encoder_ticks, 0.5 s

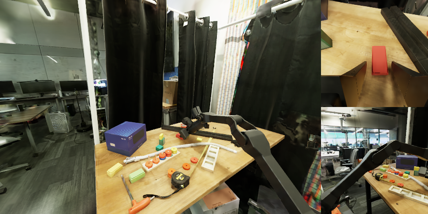R joints -22 141 125 -34 -23 -23, 604 -174 30, 71 13 -69, 18 -98 -1, 48. Camera 97 392 429, 78 -58 -25, -60 -80 -3
1794,3647,3472,1665,1784,1781,48

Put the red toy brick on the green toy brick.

1802,3705,3536,1664,1781,1786,50
